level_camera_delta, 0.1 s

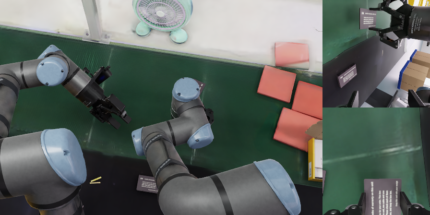R 66 1326 494, -2 100 -4, -33 -4 -94, 51. L -120 1187 469, 70 50 -51, 54 -84 -8, 71. Camera 1393, 0 91 40, 100 0 0

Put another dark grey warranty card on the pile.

R433494405503488499490 L491478523473489498499
